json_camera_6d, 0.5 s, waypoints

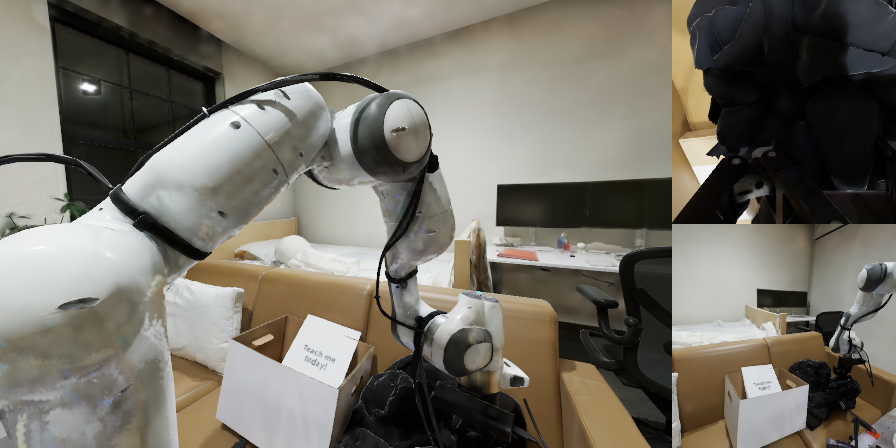R 290 486 561, 1 100 7, -75 -4 66, 56. Camera 721, -1 -100 -8
{"arm": {"position": [0.290, 0.486, 0.561], "rotation": [-0.666, 0.055, -0.744, -0.746, -0.039, 0.665], "gripper": 0.056}}

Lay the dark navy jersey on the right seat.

{"arm": {"position": [0.294, 0.491, 0.565], "rotation": [-0.653, 0.066, -0.754, -0.757, -0.040, 0.652], "gripper": 0.016}}
